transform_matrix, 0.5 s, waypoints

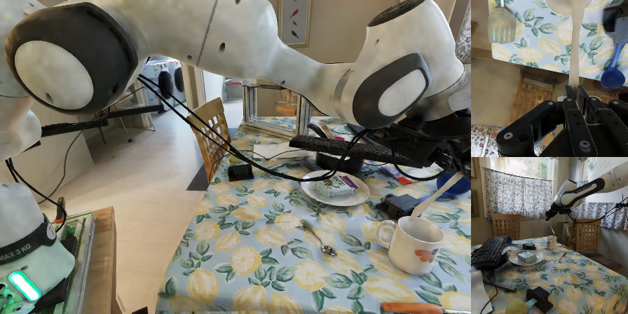R 846 -345 243, 58 -21 -79, 29 96 -4, 11. Camera 289 -526 482, 35 83 -43, 91 -41 -6
matrix: -0.762 0.293 0.577 0.846 0.212 0.955 -0.206 -0.345 -0.612 -0.035 -0.790 0.243; gripper: 0.011

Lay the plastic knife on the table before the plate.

matrix: -0.823 0.180 0.538 0.830 0.125 0.983 -0.138 -0.313 -0.554 -0.046 -0.831 0.252; gripper: 0.000
